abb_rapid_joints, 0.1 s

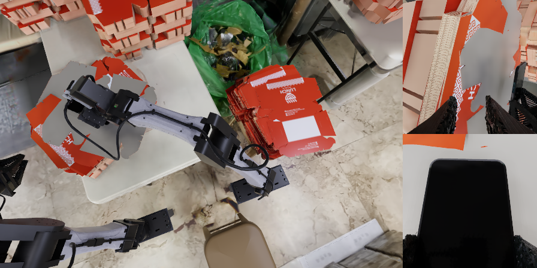R joints 47 131 122 -32 0 -1, 425 230 335, 51 55 -67, 73 -68 0, 77. L joints 56 110 94 -70 55 0, 320 464 346, 70 -42 -58, 45 -37 81, 26. Camera 42 -11 984, 25 -9 -96, -34 -94 0
T_ROB_R: MoveAbsJ [47.2,131.1,121.6,-32.2,0.0,-0.6], vmax, fine, tool0;
T_ROB_R: g_MoveTo 76.7;
T_ROB_L: MoveAbsJ [56.5,109.7,94.0,-70.0,54.9,-0.2], vmax, fine, tool0;
T_ROB_L: g_MoveTo 26.0;

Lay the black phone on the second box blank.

T_ROB_R: MoveAbsJ [47.1,131.0,121.0,-31.7,0.1,-0.6], vmax, fine, tool0;
T_ROB_R: g_MoveTo 59.7;
T_ROB_L: g_MoveTo 26.4;
